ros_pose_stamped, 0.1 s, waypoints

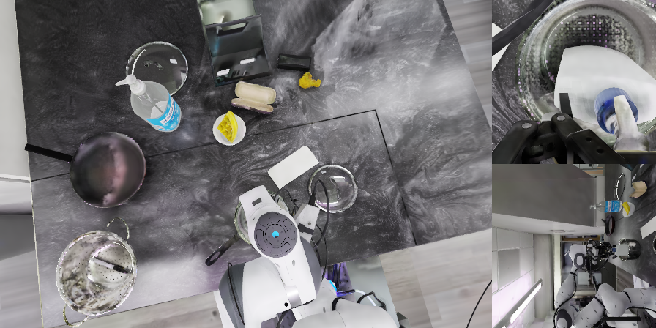R 306 118 168, 0 0 -100, -84 54 0, 66. Camera 364 145 935, 15 -2 -99, -23 -97 -2
pose: {position: {x: 0.3065, y: 0.1176, z: 0.1679}, orientation: {x: 0.478, y: -0.878, z: 0.001, w: 0.002}}
gripper: {position: 0.0664}

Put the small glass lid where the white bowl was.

pose: {position: {x: 0.3064, y: 0.1177, z: 0.1694}, orientation: {x: 0.477, y: -0.879, z: 0.000, w: 0.001}}
gripper: {position: 0.0662}
